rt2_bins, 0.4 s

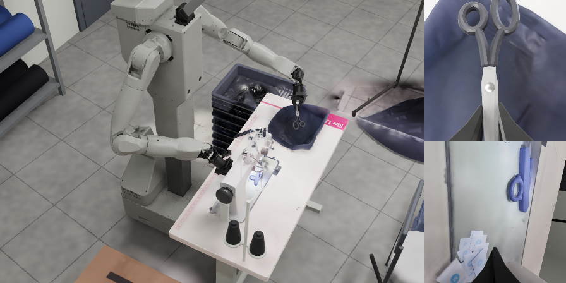R 469 -174 39, 75 14 -64, 64 8 76, 0. L 590 400 90, 31 -64 -71, -90 -43 -1, 14. Base. Camera 1236 -1838 2166, -33 61 -72, 88 48 0

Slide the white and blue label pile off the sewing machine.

0 128 129 127 128 128 128 255 135 136 127 127 129 133 255 128 128 128
